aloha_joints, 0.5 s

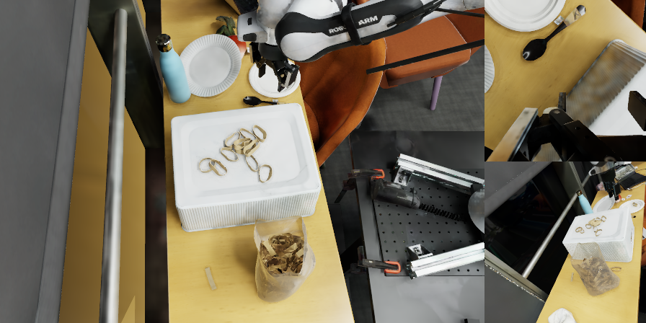R joints -32 29 7 -95 -3 123 -72, 603 -293 210, -2 2 -100, -74 67 3, 66. Camera 656 355 1009, 2 -45 -89, -100 -4 0
[-0.554, 0.508, 0.116, -1.664, -0.054, 2.150, -1.249, 0.74]

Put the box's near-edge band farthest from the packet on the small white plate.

[-0.453, 0.439, 0.138, -1.774, -0.071, 2.215, -1.065, 0.74]
